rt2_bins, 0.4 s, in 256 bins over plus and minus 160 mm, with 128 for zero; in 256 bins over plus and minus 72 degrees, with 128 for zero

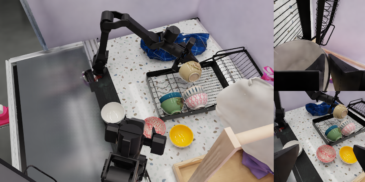R 35 -253 357, 50 70 -51, 82 -57 1, 83. L 454 62 185, 67 -68 -28, 41 3 91, 4. Camera -89 -564 1065, 19 53 -83, 94 -34 0

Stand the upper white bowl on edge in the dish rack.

0 128 128 128 128 128 128 8 127 121 112 127 128 129 255
